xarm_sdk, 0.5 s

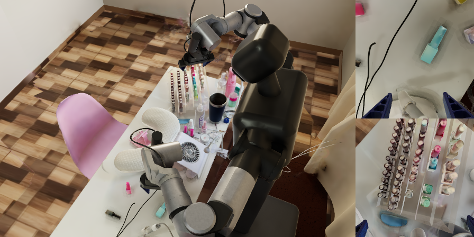R 384 -275 320, 31 -35 -88, -74 -67 0, 103. L 291 329 186, 13 -2 -99, -93 -36 -11, 55. Camera 12 745 1217, 26 -59 -76, -91 -41 0
right.set_servo_cartesian([384.1, -274.6, 319.8, 179.9, -28.0, -47.9])
right.set_gripper_position(850)
left.set_servo_cartesian([291.4, 328.6, 185.9, -173.7, -3.5, -69.4])
left.set_gripper_position(449)

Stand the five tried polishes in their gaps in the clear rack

right.set_servo_cartesian([384.2, -274.4, 319.8, 180.0, -28.0, -47.9])
left.set_servo_cartesian([279.3, 329.4, 110.0, -180.2, 0.0, -96.2])
left.set_gripper_position(379)
